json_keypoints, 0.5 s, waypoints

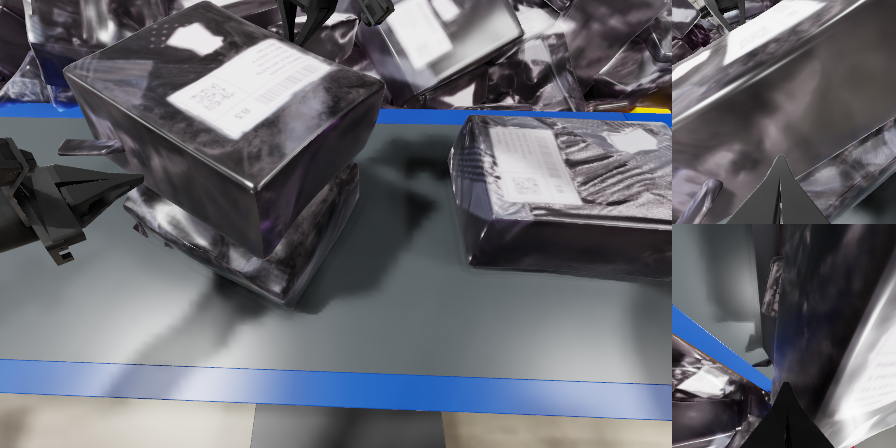R 630 97 241, -19 39 -90, -84 42 35, 0. L 417 258 211, 68 -63 -37, -73 -53 -44, 0. Base. Camera 217 26 469, 50 2 -87, 2 -100 -1
{"right": {"points": [652.1, 50.4, 348.8, 638.1, 92.9, 237.0, 621.4, 101.2, 244.0]}, "left": {"points": [335.4, 334.3, 254.6, 410.0, 253.1, 206.4, 424.6, 263.7, 215.1]}, "base": [0.0, 0.0, 0.000]}

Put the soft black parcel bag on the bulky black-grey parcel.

{"right": {"points": [637.8, 72.1, 349.0, 618.6, 115.3, 238.3, 601.3, 122.1, 245.8]}, "left": {"points": [333.0, 325.7, 263.2, 410.2, 243.7, 220.3, 424.2, 254.6, 229.5]}, "base": [0.0, 0.3, 0.000]}
